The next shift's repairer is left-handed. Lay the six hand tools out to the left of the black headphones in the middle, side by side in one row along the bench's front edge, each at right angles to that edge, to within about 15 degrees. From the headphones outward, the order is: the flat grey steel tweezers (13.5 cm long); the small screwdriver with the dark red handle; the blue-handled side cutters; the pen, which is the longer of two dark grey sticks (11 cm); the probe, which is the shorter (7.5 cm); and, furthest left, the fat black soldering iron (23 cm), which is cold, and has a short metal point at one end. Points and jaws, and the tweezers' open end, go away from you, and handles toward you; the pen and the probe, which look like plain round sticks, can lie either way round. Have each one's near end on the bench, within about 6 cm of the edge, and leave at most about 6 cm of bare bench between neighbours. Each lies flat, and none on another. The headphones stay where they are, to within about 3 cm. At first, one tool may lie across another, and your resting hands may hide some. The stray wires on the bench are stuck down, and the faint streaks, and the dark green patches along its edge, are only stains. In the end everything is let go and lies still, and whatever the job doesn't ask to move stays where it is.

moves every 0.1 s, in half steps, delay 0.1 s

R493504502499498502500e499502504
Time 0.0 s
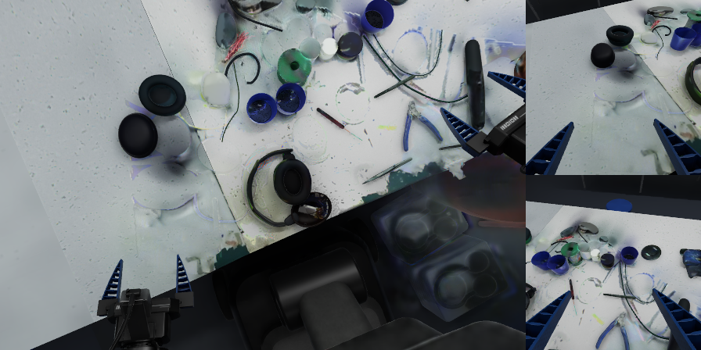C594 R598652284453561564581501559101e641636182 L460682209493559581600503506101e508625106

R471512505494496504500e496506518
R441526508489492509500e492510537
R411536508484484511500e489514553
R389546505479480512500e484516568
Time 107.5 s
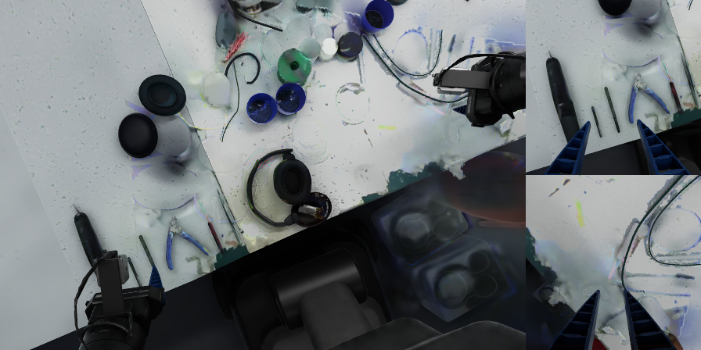C594 R615686287500600500512500599029e652580247 L454683203495591541599500514059e444582123

hold
hold
hold
hold
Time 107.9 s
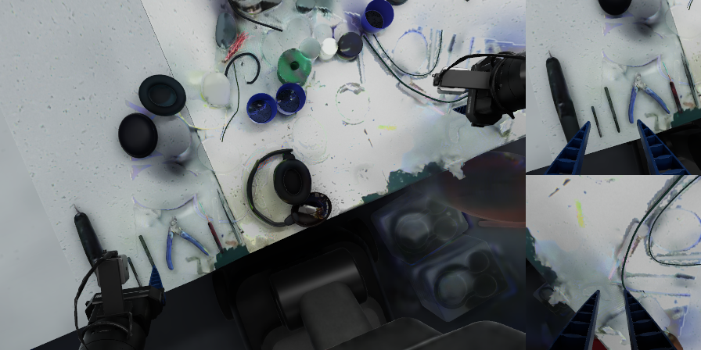C594 R615686287500600500512500599029e652580247 L454683203495591540599500514059e444581123

hold
hold
hold
hold
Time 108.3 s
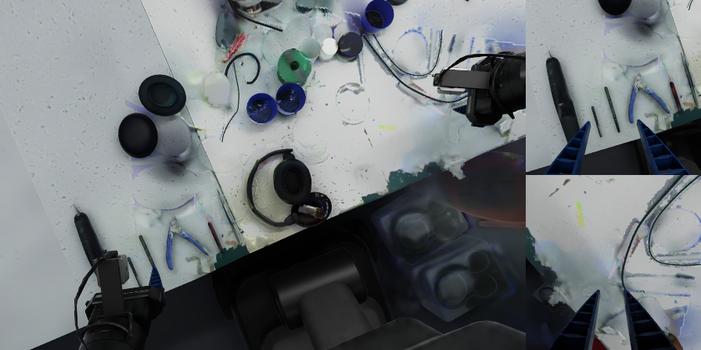C594 R615686287500600500512500599029e652580247 L454683203495591540599500514059e444581123

done
